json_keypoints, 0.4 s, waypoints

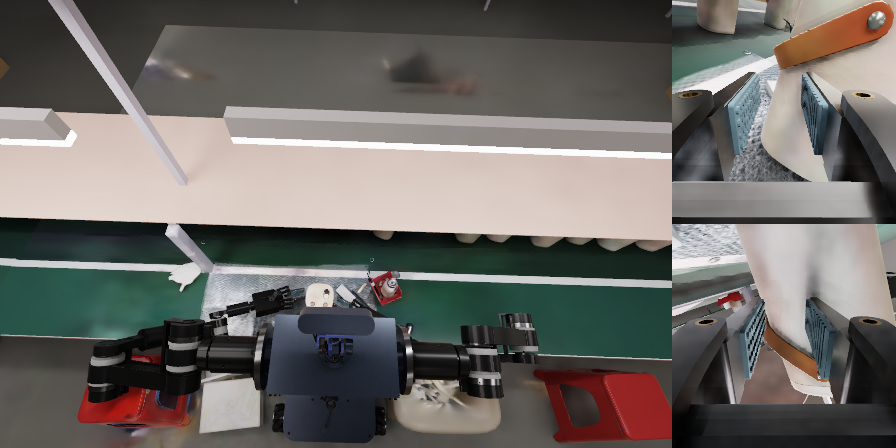R 256 -17 99, 49 86 -12, -79 50 36, 28. L 289 137 104, 33 -92 -22, -87 -39 31, 29. Camera -90 9 1422, 48 0 -88, 3 -100 2
{"right": {"points": [197.3, -119.9, 113.4, 275.5, -28.6, 90.2, 237.4, -4.4, 107.6]}, "left": {"points": [250.0, 247.6, 130.5, 268.3, 128.0, 111.6, 310.5, 146.8, 96.3]}}

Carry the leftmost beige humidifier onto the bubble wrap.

{"right": {"points": [185.4, -118.2, 103.8, 261.5, -24.6, 82.2, 221.6, -1.2, 100.0]}, "left": {"points": [237.9, 247.3, 123.5, 253.0, 127.1, 104.4, 296.8, 145.5, 89.1]}}
